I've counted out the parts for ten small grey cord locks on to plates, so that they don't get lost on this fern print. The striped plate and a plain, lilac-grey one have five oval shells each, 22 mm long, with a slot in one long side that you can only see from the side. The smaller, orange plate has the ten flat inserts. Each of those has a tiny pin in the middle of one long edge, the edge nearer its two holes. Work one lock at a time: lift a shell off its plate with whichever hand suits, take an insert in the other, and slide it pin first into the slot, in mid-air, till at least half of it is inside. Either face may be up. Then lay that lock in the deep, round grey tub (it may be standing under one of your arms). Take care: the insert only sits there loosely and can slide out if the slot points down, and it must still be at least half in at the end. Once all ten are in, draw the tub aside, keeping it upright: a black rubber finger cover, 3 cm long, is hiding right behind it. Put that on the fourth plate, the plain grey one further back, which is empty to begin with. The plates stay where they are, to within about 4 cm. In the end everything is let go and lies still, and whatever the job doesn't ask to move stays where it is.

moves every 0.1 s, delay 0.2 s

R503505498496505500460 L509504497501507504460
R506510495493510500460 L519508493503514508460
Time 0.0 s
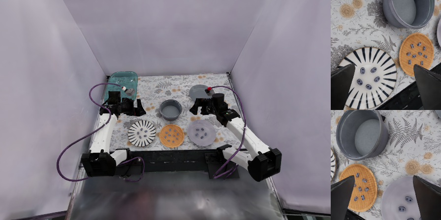C559 R545690366452558566587540528091 L456686360554566552584459465091

R509515493490515500467 L527512491504521511460
R510517491488517501493 L528514490506523513486
R510517490487519501500 L525515492506523514491
R511516491487520501500 L523515492507523514500
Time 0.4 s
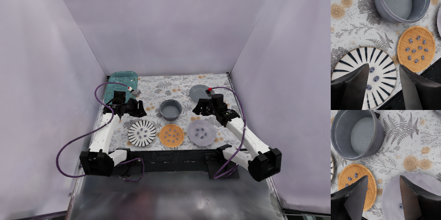C559 R546692365456561566589541521050 L461687358557568547582463456048

R511517490488520501500 L524515493507523515500
R512518490487520501500 L523513494508523515500
R512519490487520501500 L524512495509524514500
R512519490487520500500 L524509497509524514500
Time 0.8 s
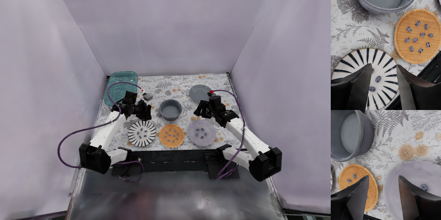C559 R548696363467568565591542502046 L470693354558574535572474435039

R511520490486520500500 L525506498510524513500
R512521490486521500500 L526504499510524512500
R512520490486521500500 L526504499510524512500
R512519490487521500500 L526504499510523512500
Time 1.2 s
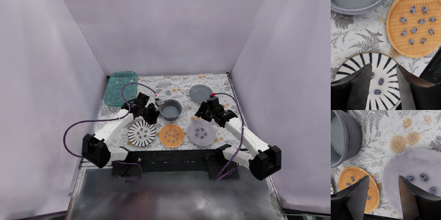C559 R551701360478576562589541482046 L479699350554581523556486418039

R511518490487521500500 L527505499510524512500
R511518490487520499500 L527505498510524512500
R511518490487520499500 L526505498509524512500
R511517490487520499500 L527505498509524512500
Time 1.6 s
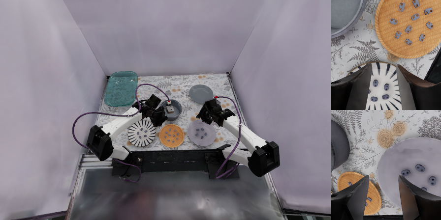C559 R555707357489584553583537458046 L489703347548587513531497405039

R511516491488521499500 L527506498509524512500
R511515492488521499500 L527506497509524512500
R510514493489520499500 L526507497508525512500
R510513494489519499500 L526507497508525513500
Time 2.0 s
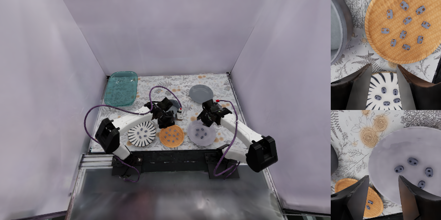C559 R557713354498590543574530440046 L498707344539592507507505400039

R508511496491516498500 L526507497508525513500
R508510497491514498500 L525508496508525513500
R508509499492510497500 L524509496507525513500
R508508500493507496500 L522510496507525513500
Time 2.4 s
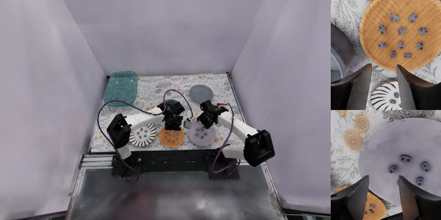C559 R558719352504595532565522428046 L507712342529596504481510402039

R506503502496505497500 L514506499505518509500
R505500503498504497500 L511506499505517509500
R504497504499504498500 L510505500505516508500
R505498504498503497500 L513506501505516508500
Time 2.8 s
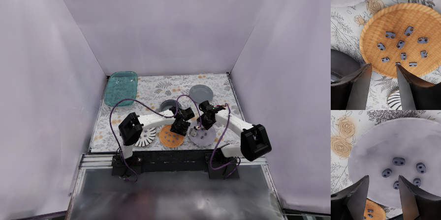C559 R559723350507597524563514423046 L514716339518598503458510410039

R505497504498503497500 L509505502504512506500
R504496504499503497500 L505505500502508505500
R504495504500503498500 L503503501501504504500
R505495504500503498500 L504503502500503504500
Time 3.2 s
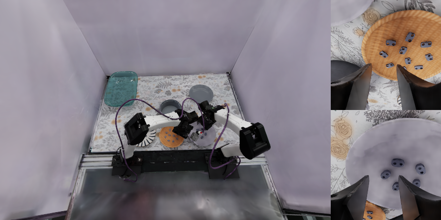C559 R559724350508597522562512423046 L518720339512599504446510416039

R505495504500503498500 L504504502500502504500
R505495504500503498500 L503505501500502504500
R504496504499503498500 L502505500500501504500
R504496504499503498500 L502503501500501503500
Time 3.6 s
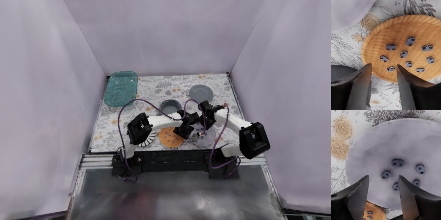C559 R559725350508597522562512423046 L519722339509600503445508417039

R504496504500502498500 L502500501
R504497502 L502497501
R503498500 L502496501
L501495501
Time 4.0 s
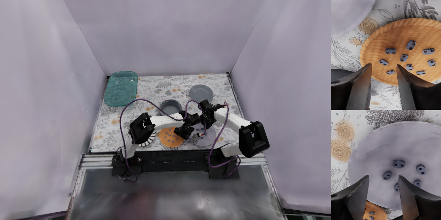C559 R560724351510597521561511422046 L519724339506600503444506417039

L500497501
R499498501
hold
hold
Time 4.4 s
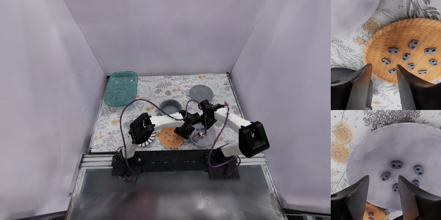C559 R561724351511597521561510421046 L520723339507600503444507417039

hold
hold
hold
R502501498500504501487 L503500498500499500487
R506504496499509501487 L504501496499499500487
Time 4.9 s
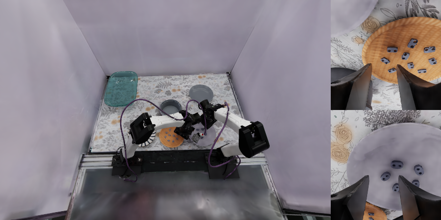C559 R561724351511597521561510421046 L519723339506600503444506418039

R507511494496508499491 L505502494499498500491
R507517490493506498500 L503503493499497500500
R505519488492503497500 L502502494499496500500
R505520487491501497500 L502501495499495499500
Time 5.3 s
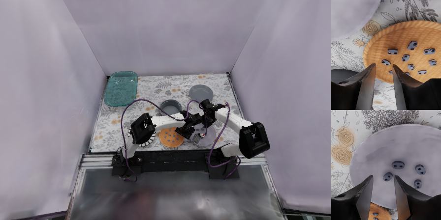C559 R561723352511597522556512418034 L520723339506600503443506418027

R505520487491501497500 L502502495499495499500
R505519487491500497500 L501504495499495500500
R505518487491500497500 L500506495499495501500
R505517488492500497500 L499508496498496502500
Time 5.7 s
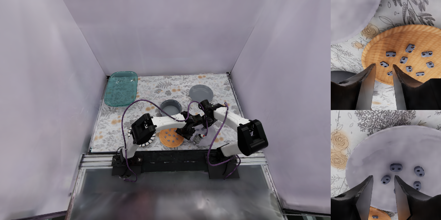C559 R562726351513598517555507417034 L521724337506600503444506418027

R505515488493500497500 L499509497498496502500
R505515488493500497500 L499507498499497502500
R505515488493500497500 L499506498499497501500
R505515488492500497500 L499504498499497500500
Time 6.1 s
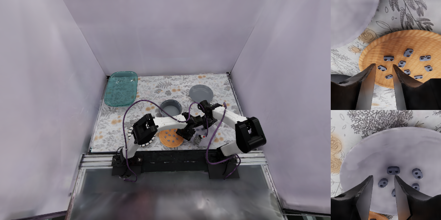C559 R562728350514598514555504416034 L521726336504600502444504417027

R505515488493500497500 L499503498499497500500
R504513489494500498500 L499503498499497500500
R504511490495500498500 L499503498499497500500
R504510491495500498500 L499503498499497500500
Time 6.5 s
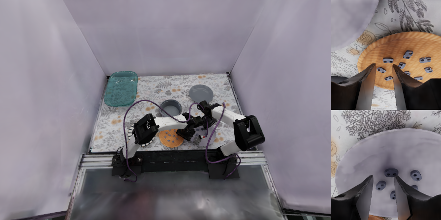C559 R562729349515598511555501416034 L521727336503600502444503417027

R504510491495500498500 L499502498499497500500
R504510491495500498500 L499502498499497500500
R504509491495500498500 L499502498499497500500
R504509491496500498500 L499502498
R504508491496500499500 L499502498
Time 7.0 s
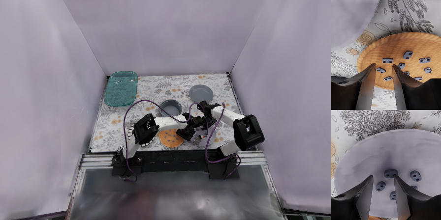C559 R562730349516598510555500416034 L521727336502600502445503417027

R504508491496500499500 L499501499
R504508491496500499500
R503508491496500499500
R504508491496500498500 L499501499
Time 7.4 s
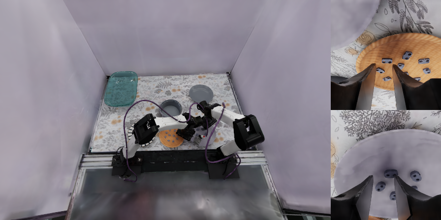C559 R562730349516598510555500416034 L521727336502600501447503415027

R504508491496500498500 L500501499
R504508491496500499500
R504508491496500499500
R502500495499497500500 L499503500500499501500
R501494498502494501500 L500504500500497501500
R500492499503494501500 L500505500500497501500
R502493496503495501500 L500505500
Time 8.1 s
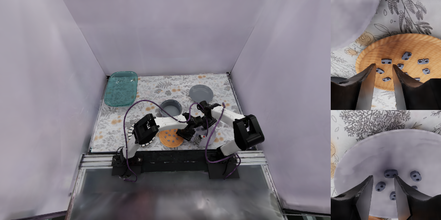C559 R562730349516598510555500417034 L521728336502600501447502415027

R503495494502496501500 L500504501500499501500
R503497493502497500500 L500504501
R502497495501497500500 L499505501
R502500496 L500505500500500501500
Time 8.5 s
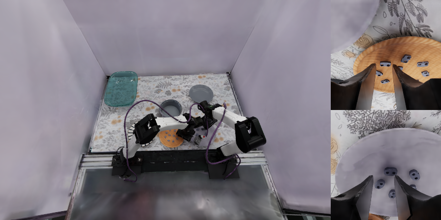C559 R563729349515598513557502418034 L520729336501600500448501414027

R502502495498498499500 L499505500
R502504495497497499500 L499505500500500502500
R502506495497498499500 L499505500
R503507494496498499500 L499504500
